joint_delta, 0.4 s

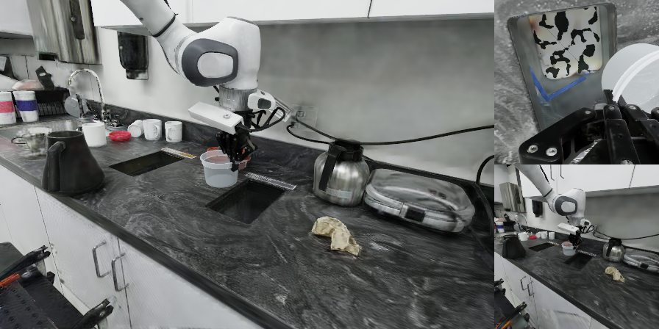R joints 1 11 -19 -123 17 138 -24, 564 -157 102, 14 10 -99, 12 99 12, 3. Camera 46 -507 348, 80 48 -36, 53 -84 7

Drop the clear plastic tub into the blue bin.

R443585492589531460436497
